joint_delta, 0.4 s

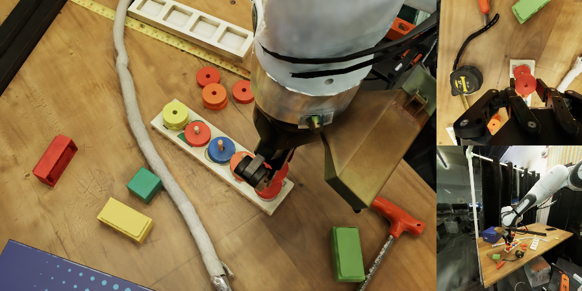R joints 14 13 -3 -122 -1 135 100, 560 112 79, 0 0 -100, 100 4 0, 35. Camera 763 201 546, -34 -30 -89, -66 75 0

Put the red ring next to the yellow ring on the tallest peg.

R500506500502501505499489
